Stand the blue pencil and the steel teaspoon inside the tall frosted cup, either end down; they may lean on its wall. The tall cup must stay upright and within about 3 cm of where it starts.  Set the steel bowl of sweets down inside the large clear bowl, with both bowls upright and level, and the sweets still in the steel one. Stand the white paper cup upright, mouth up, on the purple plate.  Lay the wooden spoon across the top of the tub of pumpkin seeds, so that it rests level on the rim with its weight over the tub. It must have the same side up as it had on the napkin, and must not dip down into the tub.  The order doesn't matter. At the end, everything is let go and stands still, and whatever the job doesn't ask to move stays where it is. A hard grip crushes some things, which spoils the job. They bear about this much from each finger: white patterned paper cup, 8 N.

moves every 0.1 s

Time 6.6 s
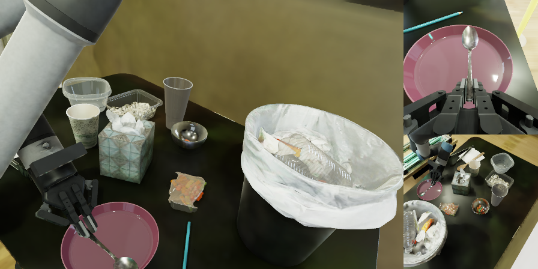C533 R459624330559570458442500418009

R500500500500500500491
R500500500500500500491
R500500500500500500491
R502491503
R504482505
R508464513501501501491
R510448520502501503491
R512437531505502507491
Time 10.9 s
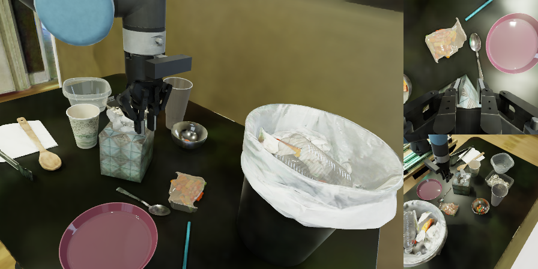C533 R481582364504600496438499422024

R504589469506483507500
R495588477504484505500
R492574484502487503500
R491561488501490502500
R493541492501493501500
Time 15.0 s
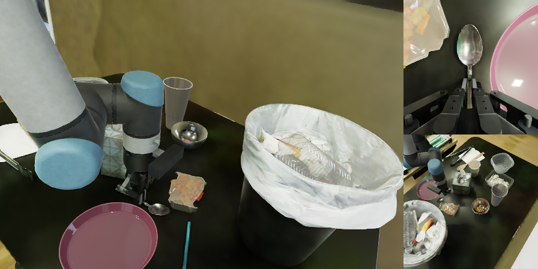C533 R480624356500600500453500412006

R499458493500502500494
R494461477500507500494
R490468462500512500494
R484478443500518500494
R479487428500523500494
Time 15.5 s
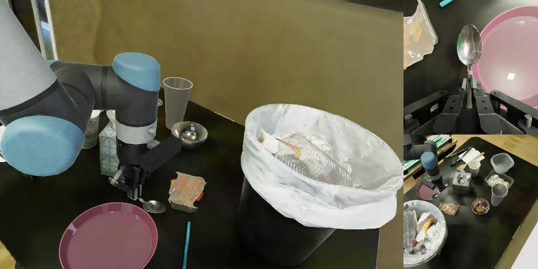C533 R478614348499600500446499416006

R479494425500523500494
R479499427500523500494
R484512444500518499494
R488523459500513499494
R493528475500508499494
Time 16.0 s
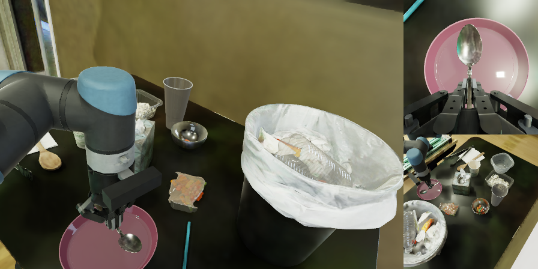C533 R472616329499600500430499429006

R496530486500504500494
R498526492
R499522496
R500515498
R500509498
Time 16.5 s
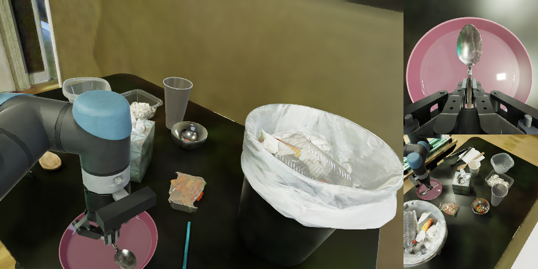C533 R471623327499600500428499431006

R500505499
R500502499
hold
hold
hold
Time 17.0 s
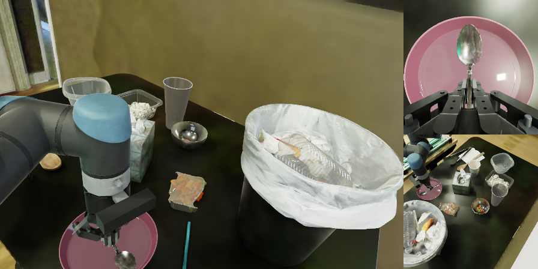C533 R471624327499600500428499431006

R501500499500500499525
R500500499500500500525
R500500500500500500525
R500500500500500500525
R499490501499500499520
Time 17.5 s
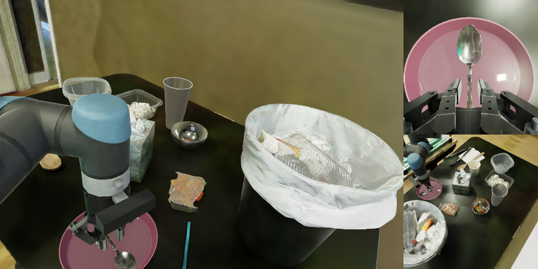C533 R471624326499600500428500431028

R498479502499500498505
R489469512492500492500
R480462522486500487500
R475465528477500478500
R473468531470500470500
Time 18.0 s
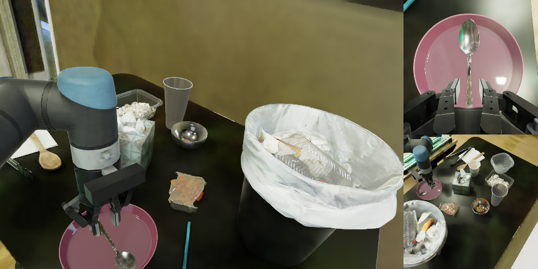C533 R468617329506599492428499431031

R478474526467500466500
R483477520466500465500
R488481514471500469500
R491484510476500474500
R494488507484499482500
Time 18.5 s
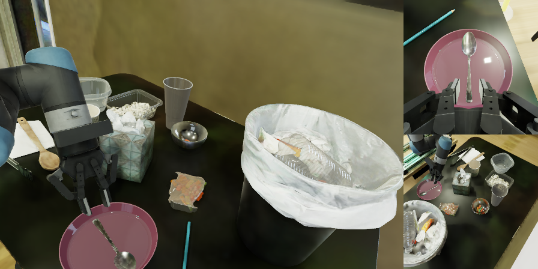C533 R462610335538583458427499431031

R497492505490499489500
R499495503495499494500
R500498502498500497500
R501499502
R501499502
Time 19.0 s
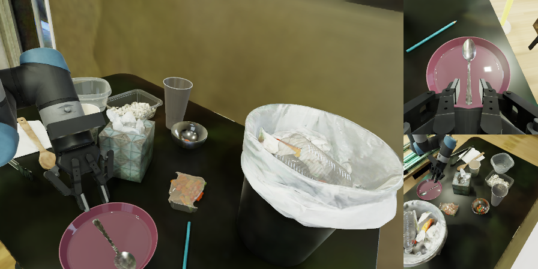C533 R462609336544577453427500431031

R501500502
hold
hold
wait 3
R499508500
R498516501
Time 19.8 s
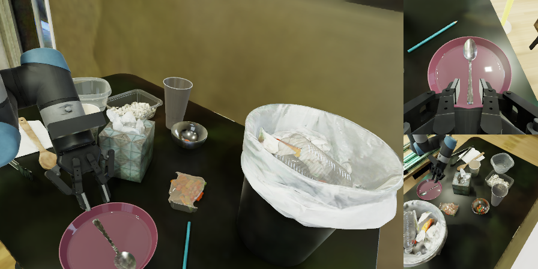C533 R462609336544577453427500431031

R498528501
R498538502
R498538501
R499535501
R499528500
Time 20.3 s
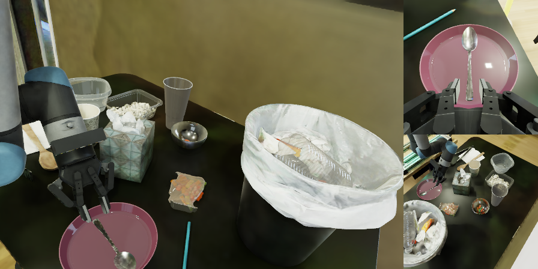C533 R461619337544577453427500431031

R500522500
R500514500
R500509500
R500505500
R500502500
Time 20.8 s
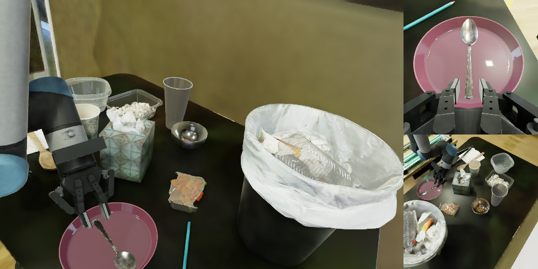C533 R461624337544577453427500431031

hold
hold
R500500501500499500470
R500500501500499500470
R500500500500499500470
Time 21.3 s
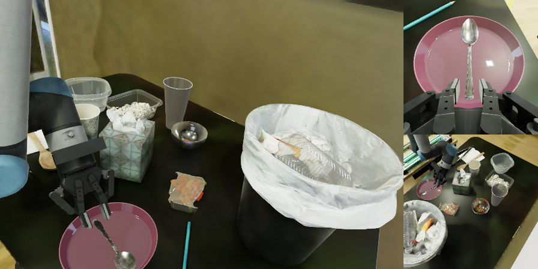C533 R461624337544577454428500431027

hold
R500500500500500500478
R499500500500500500491
R499500500500500500491
R499500499500500500491
R499491500
R500482500
R503464504501501501491
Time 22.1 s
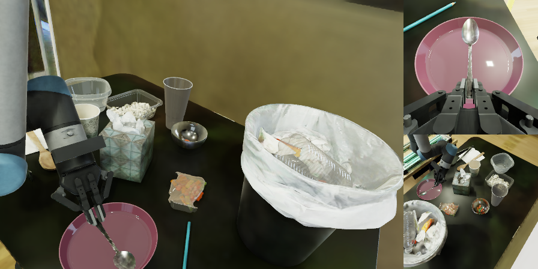C533 R461622337544577454428500431009

R507448509
R515435522504502504491
R522426534506502506491
R529421544509503508491
R533418551510503508491
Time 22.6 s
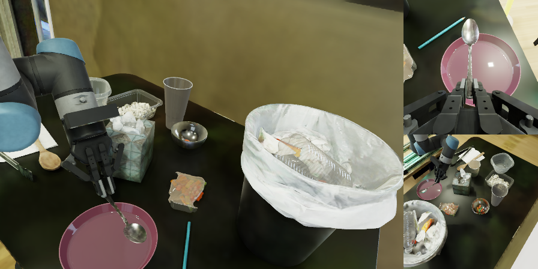C533 R466605344540581456427499432009

R534418557511503509491
R533418561512504510491
R531420566514504512491
R529423570516505513491
R526427576518506514491
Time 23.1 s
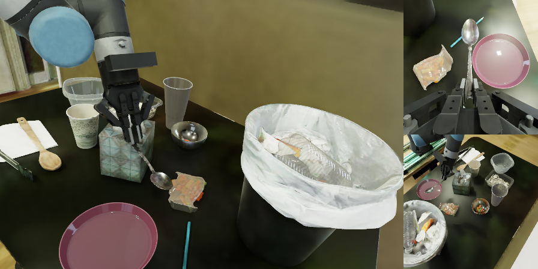C533 R476582363528590466424499435009

R523430580519506515491
R520435585521507516491
R517439588522507516491
R515443591523507517500
R513445593523507517500
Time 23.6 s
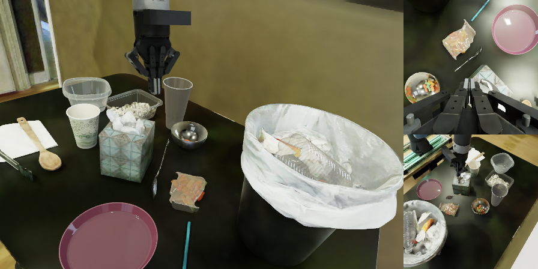C533 R482564388510598486420500440001

R512447594524507517500
R500500500500500500500
R500500500500500500499
R498509484496499497499
R499504490497499498499
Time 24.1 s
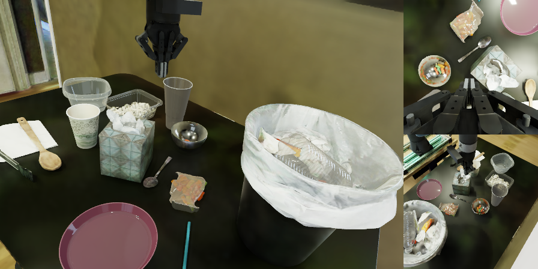C533 R483559398504600494418500442001

R500499496
R501498498
R501497499
R500498499
R500498499
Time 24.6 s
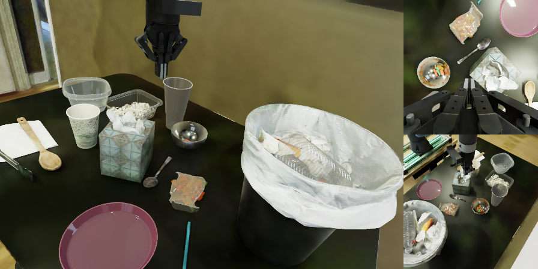C533 R484560397505600492419499442001

R504507502501497500529
R508516505502494500529
R516536511504488500529
R523553516505483499529
R530572521506478499521
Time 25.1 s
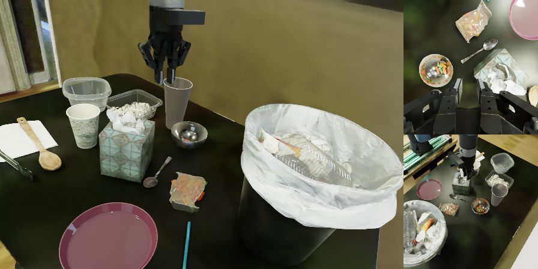C533 R486564398506600495423501436024

R535585525507474499506
R535589525507473500500
R534588524508473501500
R528575520507478502500
R523563515506482502500
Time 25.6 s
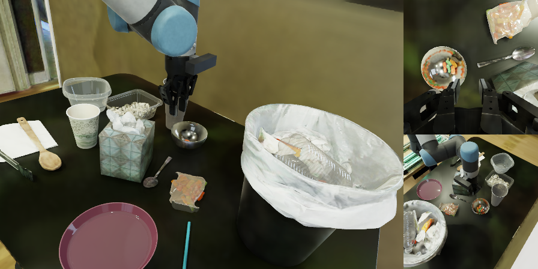C533 R497590406506600504444507417030

R516543510504488502500
R510528506503493501500
R506516503502496501500
R504509501
R503505501
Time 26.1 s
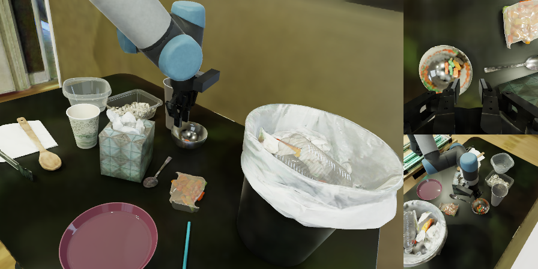C533 R499598408505600508451509413030

R502504500
R502503500
R501502500
hold
hold
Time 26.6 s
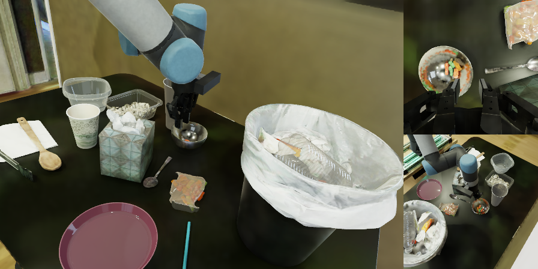C533 R500599408504600508451509413030

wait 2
R500507500
R500516499
R500529499
R499541499499500500500
R499541499
R498538498
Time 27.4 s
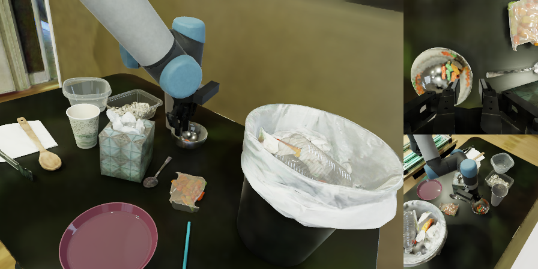C533 R500607408505600508451509413030

R498531498
R497524499
R497517499
R498511499
R498507499
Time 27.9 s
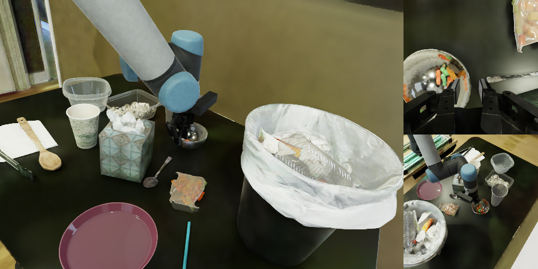C533 R500613408505600508451509413030

R498504499
R498503499499500500470
R497502499499500500470
R498502499499500500470
R498501500
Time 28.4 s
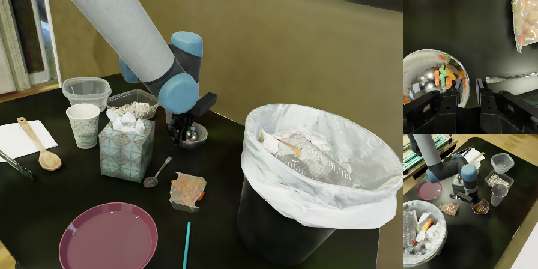C533 R500614408505600507451509413014

R498501500500500500478
R499500501500500500493
hold
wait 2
R499492500
R499483500
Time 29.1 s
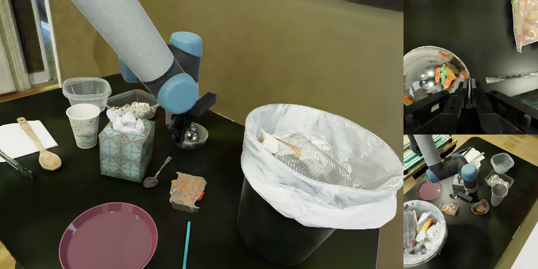C533 R500614408505600507451509413004

R497466498
R495451497500499501497
R487434490500498500497
R479421483500496500497
R469414479500495500497
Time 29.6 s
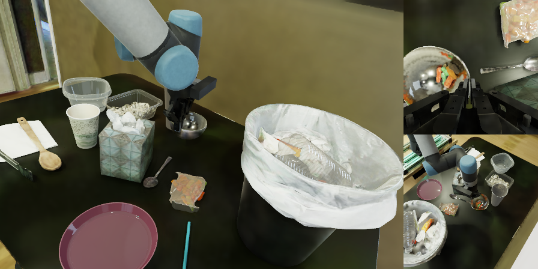C533 R497600406504600506452507412003

R461410476500494500497
R452419483500494500497
R444429492500495500497
R433449510500496501497
R425466525499497501497
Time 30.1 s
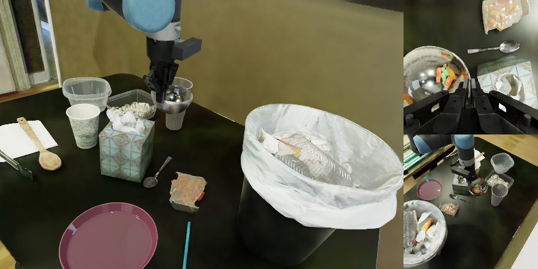C533 R482578403503600506457507410003

R419483539
R416494549
R414502554499498500497
R413506557
R412508559500498500497
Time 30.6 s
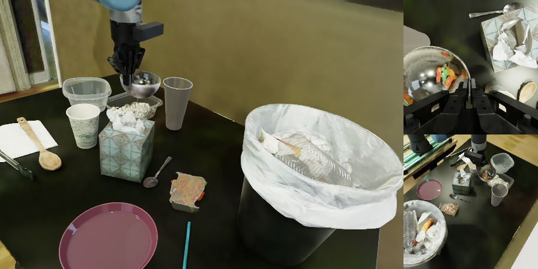C533 R457577417502600505459505409003

R412511559500497500497
R412512559500496501497
R412512559499495501497
R413513558499494501497
R413513558499493500497
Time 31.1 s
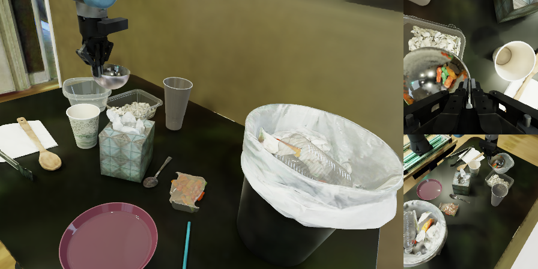C533 R430581434501600504463504407003

R421513552500492500497
R428512547500492500497
R442509538500493500497
R454507531500494500497
R469504521500496500497
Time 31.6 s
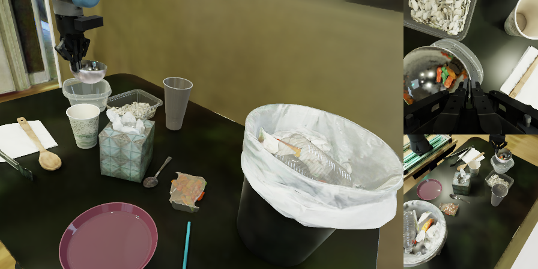C533 R410585447501600503470503405003

R481501514
R490499508
R496498505
R499498503
R500498503
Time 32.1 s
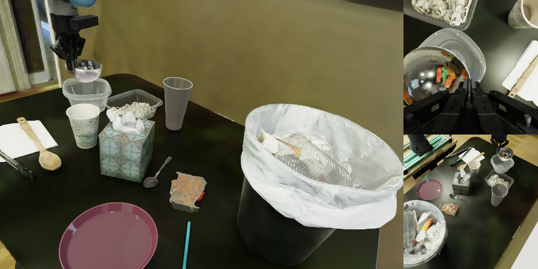C533 R406586449501600503472503404003

R500498502
R500498502
hold
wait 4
R501509500500502500497
R501517500500504500497
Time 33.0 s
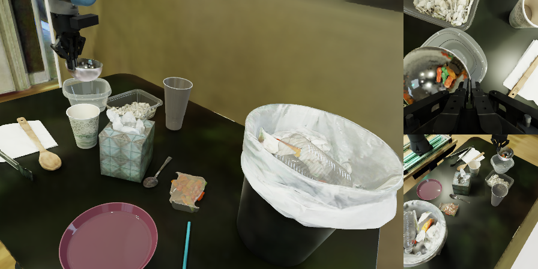C533 R406585450501600503471503404003

R502532501500505500497
R503544501500507500497
R502552501500506500497
R502556500500504500497
R502552499
